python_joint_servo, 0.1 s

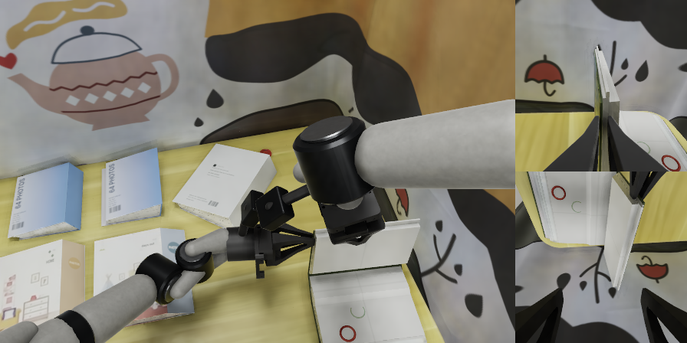R joints -125 35 -106 -114 43 57 -58, 330 -132 267, 2 -32 -95, 100 -3 3, 64. L joints -39 33 -70 -85 52 -23 -53, 379 -96 137, -16 -99 2, -98 16 12, 7. Camera 31 66 791, 61 -13 -78, -21 -98 0
right.servo_j([-2.186, 0.615, -1.845, -1.982, 0.758, 0.999, -1.019])
right.gripper.move(0.064)
left.servo_j([-0.679, 0.573, -1.226, -1.486, 0.915, -0.408, -0.931])
left.gripper.move(0.007)

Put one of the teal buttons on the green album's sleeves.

right.servo_j([-2.198, 0.636, -1.827, -1.950, 0.761, 0.994, -1.049])
right.gripper.move(0.066)
left.servo_j([-0.679, 0.586, -1.238, -1.505, 0.870, -0.449, -0.900])
left.gripper.move(0.002)
